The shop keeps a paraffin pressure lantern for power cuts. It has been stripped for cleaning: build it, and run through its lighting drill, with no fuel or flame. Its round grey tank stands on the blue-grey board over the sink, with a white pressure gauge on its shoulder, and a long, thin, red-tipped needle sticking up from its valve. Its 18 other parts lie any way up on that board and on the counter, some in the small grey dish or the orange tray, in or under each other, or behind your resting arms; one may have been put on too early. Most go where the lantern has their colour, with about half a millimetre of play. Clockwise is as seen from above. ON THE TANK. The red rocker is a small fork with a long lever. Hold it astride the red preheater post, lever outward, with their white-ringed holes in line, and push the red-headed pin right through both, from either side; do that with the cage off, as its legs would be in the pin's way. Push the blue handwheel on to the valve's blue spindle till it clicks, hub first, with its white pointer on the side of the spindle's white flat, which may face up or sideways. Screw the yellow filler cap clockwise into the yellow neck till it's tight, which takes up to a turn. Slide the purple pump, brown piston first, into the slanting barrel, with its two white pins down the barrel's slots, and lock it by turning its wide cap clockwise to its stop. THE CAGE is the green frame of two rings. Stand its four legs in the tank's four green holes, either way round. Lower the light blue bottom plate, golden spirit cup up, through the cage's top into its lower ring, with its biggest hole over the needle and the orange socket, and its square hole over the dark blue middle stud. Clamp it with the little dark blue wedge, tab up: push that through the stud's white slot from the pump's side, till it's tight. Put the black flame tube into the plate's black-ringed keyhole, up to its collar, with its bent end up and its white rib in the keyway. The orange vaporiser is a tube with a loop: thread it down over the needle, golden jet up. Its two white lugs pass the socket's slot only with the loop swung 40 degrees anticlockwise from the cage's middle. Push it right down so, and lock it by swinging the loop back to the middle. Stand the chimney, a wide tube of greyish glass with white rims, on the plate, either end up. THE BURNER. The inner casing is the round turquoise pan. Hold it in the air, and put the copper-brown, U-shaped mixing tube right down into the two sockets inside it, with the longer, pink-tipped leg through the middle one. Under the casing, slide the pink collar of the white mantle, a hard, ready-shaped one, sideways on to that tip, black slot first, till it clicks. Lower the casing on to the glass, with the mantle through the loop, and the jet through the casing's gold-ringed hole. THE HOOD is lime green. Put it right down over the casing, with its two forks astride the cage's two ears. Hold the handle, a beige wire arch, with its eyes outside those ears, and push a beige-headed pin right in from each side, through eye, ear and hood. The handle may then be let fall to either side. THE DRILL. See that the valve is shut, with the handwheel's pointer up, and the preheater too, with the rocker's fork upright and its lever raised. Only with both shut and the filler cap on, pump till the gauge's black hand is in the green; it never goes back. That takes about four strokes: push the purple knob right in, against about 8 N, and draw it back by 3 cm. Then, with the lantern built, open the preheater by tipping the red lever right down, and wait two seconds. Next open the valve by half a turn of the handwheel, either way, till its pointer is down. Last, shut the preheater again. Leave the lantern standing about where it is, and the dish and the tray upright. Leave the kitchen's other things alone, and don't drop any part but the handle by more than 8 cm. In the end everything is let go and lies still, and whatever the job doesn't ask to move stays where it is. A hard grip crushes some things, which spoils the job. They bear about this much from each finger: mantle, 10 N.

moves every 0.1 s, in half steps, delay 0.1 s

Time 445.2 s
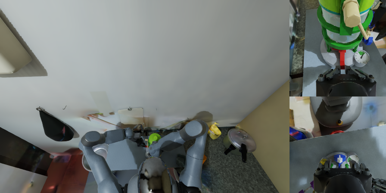C546 R511797330501599515401499515055e571655327 L494810358553584490484499401014e396690323

L500514500
L500516500
L500510500
L498510501
